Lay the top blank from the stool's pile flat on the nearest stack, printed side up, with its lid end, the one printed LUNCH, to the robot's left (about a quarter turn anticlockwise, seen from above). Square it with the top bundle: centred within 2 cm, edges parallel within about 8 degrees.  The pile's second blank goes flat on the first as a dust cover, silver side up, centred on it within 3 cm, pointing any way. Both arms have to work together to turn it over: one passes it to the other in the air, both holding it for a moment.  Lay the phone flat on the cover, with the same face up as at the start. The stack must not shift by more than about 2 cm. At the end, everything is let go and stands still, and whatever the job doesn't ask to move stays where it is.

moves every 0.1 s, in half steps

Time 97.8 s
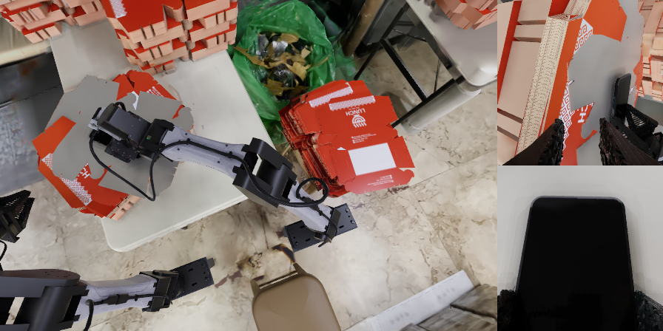C575 R406678322432567530540500592076 L362664278517557580520418554026

R498506499
R501506498
R502508499
R502508499
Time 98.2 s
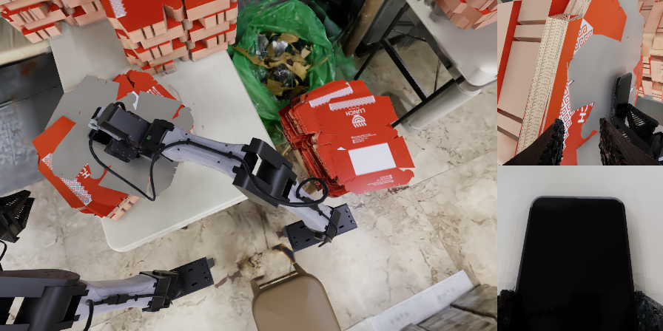C575 R406678322431566530540500592076 L362664278517557580520418554026

R502508499
hold
hold
hold
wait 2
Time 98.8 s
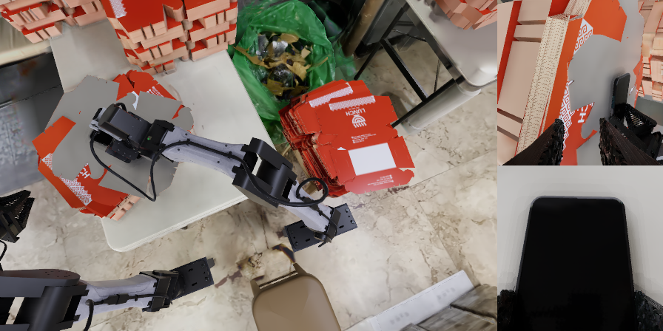C575 R406678322432567530540500592076 L362664278517557580520418554026

R500500500500500500518
R501502498500500500518
R501502498498500499514
R505510495
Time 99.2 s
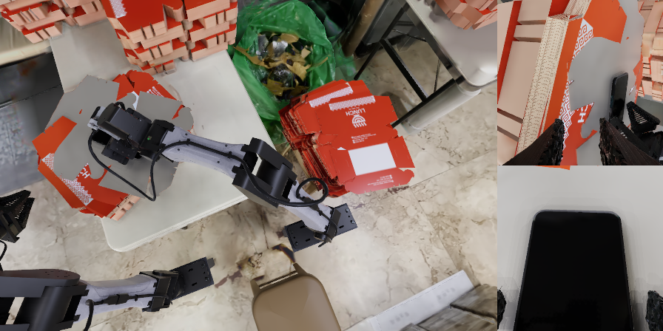C575 R405677323430564531540500592093 L362664278517557580520418554026

R512500493495500495500
R515484492495500495500
R541458480495500495500
R566432470497500495500
R588412460
